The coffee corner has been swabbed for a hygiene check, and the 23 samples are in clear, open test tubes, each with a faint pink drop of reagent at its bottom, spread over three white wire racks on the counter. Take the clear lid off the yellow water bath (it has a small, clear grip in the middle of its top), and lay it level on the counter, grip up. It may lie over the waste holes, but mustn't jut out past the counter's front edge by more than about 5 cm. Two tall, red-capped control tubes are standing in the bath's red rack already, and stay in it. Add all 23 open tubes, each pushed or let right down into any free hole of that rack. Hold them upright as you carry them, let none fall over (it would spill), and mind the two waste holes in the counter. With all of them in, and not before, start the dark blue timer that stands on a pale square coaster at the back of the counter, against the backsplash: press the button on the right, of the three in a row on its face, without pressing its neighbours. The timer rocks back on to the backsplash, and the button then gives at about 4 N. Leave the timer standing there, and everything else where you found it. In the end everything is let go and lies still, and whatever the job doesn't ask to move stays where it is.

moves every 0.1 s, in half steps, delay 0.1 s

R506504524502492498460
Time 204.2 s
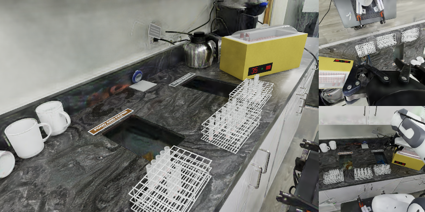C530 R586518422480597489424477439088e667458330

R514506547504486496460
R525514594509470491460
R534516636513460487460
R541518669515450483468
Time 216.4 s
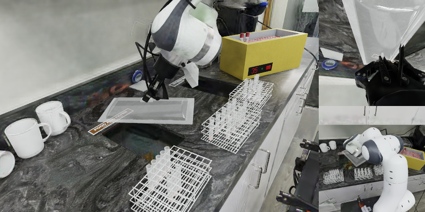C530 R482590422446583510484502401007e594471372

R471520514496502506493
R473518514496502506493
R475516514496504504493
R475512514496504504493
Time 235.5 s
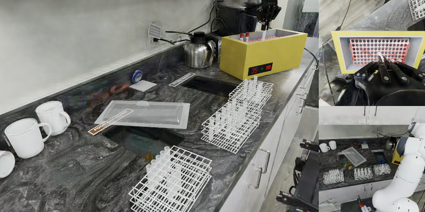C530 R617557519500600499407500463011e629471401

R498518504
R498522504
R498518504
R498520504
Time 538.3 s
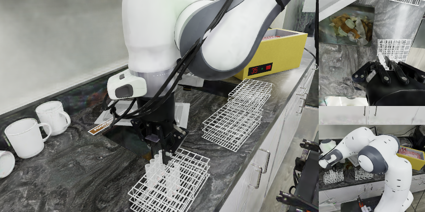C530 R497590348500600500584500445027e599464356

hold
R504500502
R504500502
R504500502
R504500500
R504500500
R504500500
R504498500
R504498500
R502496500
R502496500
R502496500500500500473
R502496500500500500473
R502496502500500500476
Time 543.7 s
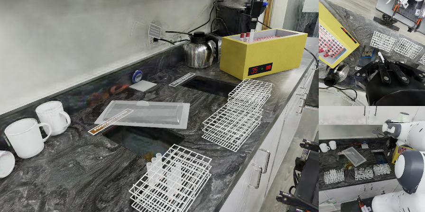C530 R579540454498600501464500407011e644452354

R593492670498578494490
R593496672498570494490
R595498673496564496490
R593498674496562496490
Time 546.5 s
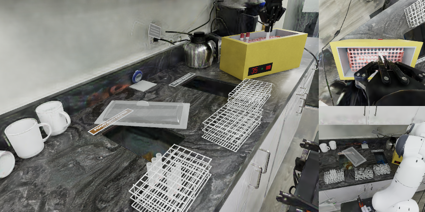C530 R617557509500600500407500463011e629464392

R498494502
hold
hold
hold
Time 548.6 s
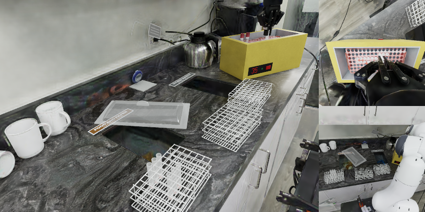C530 R617561510501600498407500463011e628466394

R498522498
R500520498
R500522496
R500524496
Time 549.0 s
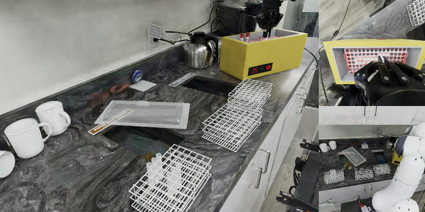C530 R617563510501600498407500463011e628467395

R500522496
R500522496
R500522496
R500520496
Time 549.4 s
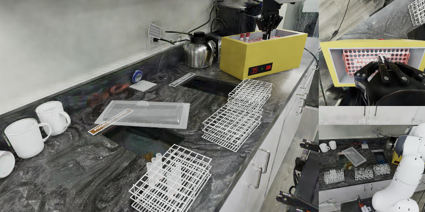C530 R617566510501600498407500463011e628467396

R500516496
R502512496
R502508496
R502506496
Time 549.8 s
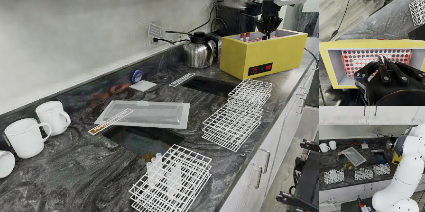C530 R617568510501600498407500463011e627468396

R500504496
R500504496
R500504494
R500500494
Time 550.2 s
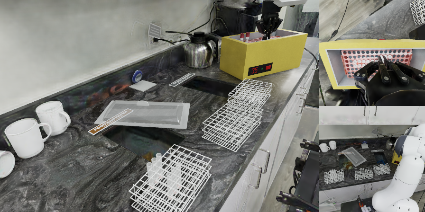C530 R617568510501600499407500464011e627468396

R500498494
R500498494
R498498494
R500498494
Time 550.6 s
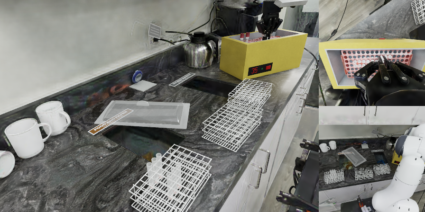C530 R617568510500600500407500463011e628467396

R500498496
hold
hold
hold
R500498498500500498515
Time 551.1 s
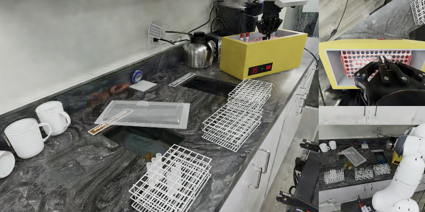C530 R617568510500600500407500463011e628467395

R500498498500500498515
R500498498500500498515
R500500498500500498507
hold
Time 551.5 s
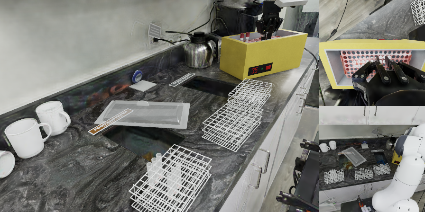C530 R616568510500600500407500462026e628467395

hold
R504498500
R504498500
R504498502
R504498500
R504500500
R504474500
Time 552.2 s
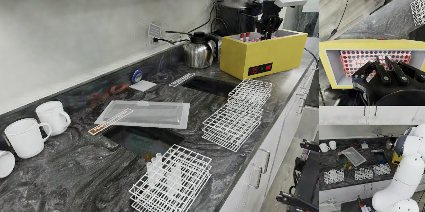C530 R616568510500600500408500462026e628466395

R502448500
R489408481500498500500
R475376464498496500500
R446390420498476500500
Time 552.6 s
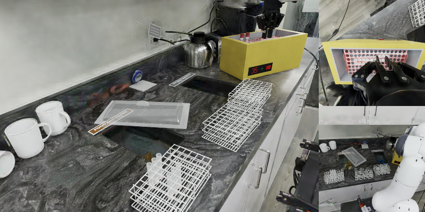C530 R616562508501600500408501461026e629464392

R421418384498458500500
R405458351498446500500
R397484331498438502500
R399498323498438502500
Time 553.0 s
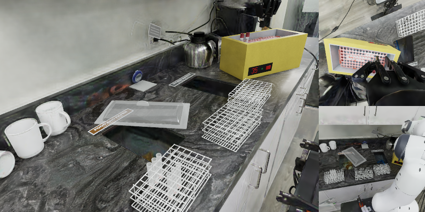C530 R604549494501600500417501444026e632458379

R403500325502440502500
R405506329504438504500
R405512331504434504500
R405518335504434504500
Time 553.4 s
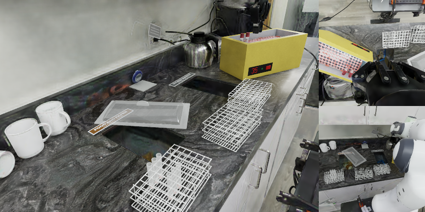C530 R588549467502600498437499422026e638453364

R406520339504434504500
R404520343504436504500
R404520345504438504500
R402520347504438506500
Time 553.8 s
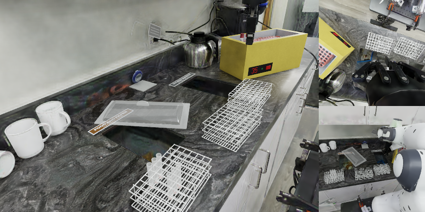C530 R573552441502600498466499406026e643452353

R401520349504438506500
R399520349502438506500
R396518347500438506500
R392518348498440506500
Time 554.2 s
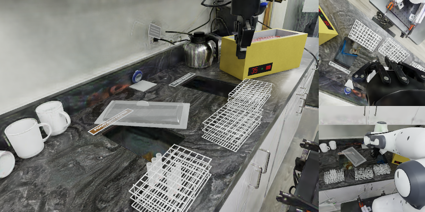C530 R558556417503600501497501400026e646452348

R390518348496440506500
R388520348496440506500
R384522348496440506500
R380526346496440504500
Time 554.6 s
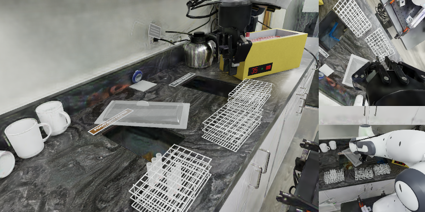C530 R544558393502600502527501404026e646452346

R376528347494440502500
R370526347492438503500
R362526346492438503500
R362526348492440501500
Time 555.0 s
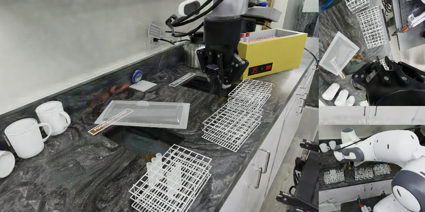C530 R531562368501600504556503417026e640452347

R362528350492442501500
R374534369492446499500
R383542388494448498500
R404558423494464498500
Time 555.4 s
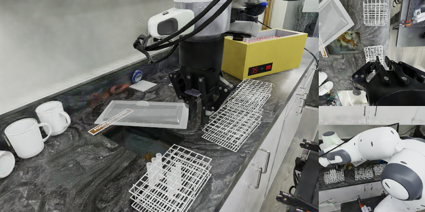C530 R517565346500600503577502436026e627453348

R422570448494480500500
R442570472494490500500
R455562485494496500500
R461548491
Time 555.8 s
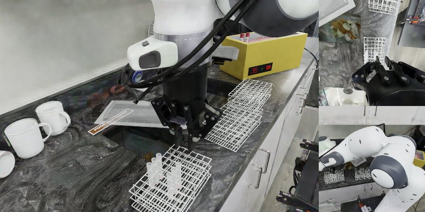C530 R510575338501600502584501445026e616456350

R465536493
R467526492
R469522494
R469518494
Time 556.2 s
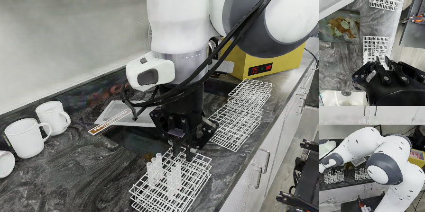C530 R509580338501600502584500446026e612457351

R471516494
R471512494
R473508494
R473506494
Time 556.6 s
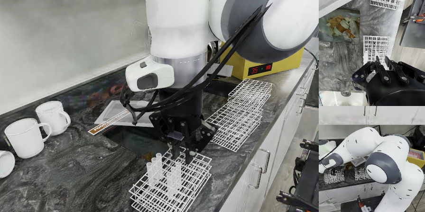C530 R509581338501600501584500446026e611458351

R473506494
R473506494
R476506496
R482504497
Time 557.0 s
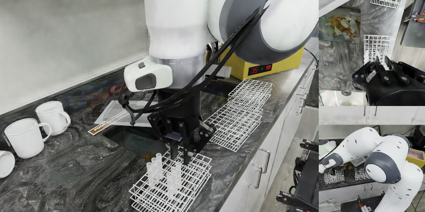C530 R507582338500600501584500446026e611458351

R488502499
R494500498
hold
hold
